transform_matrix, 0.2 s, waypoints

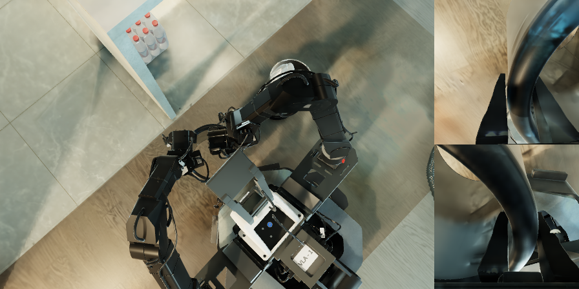R 222 -124 504, 0 -2 -100, -45 -89 2, 19. L 311 38 506, 14 -7 -99, -46 -89 0, 19. Camera 183 26 1405, 10 -11 -99, -73 -68 0
right matrix: 0.891 -0.454 -0.004 0.222 -0.454 -0.891 -0.018 -0.124 0.004 0.018 -1.000 0.504; gripper: 0.019
left matrix: 0.876 -0.461 0.140 0.311 -0.455 -0.888 -0.073 0.038 0.157 0.000 -0.988 0.506; gripper: 0.019

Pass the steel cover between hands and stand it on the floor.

right matrix: 0.891 -0.454 0.003 0.224 -0.454 -0.891 -0.013 -0.122 0.009 0.010 -1.000 0.506; gripper: 0.052
left matrix: 0.878 -0.460 0.133 0.309 -0.454 -0.888 -0.077 0.040 0.153 0.008 -0.988 0.503; gripper: 0.000
